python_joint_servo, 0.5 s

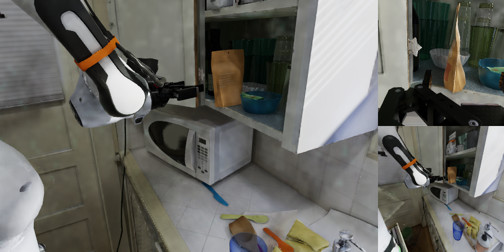R joints 10 -13 17 -154 -139 120 -23, 552 139 449, 99 -13 5, -14 -99 5, 88. Camera 15 -377 605, 66 66 -36, 70 -71 -2
arm.servo_j([0.175, -0.235, 0.298, -2.696, -2.435, 2.092, -0.400])
arm.gripper.move(0.088)

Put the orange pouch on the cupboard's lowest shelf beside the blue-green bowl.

finish()
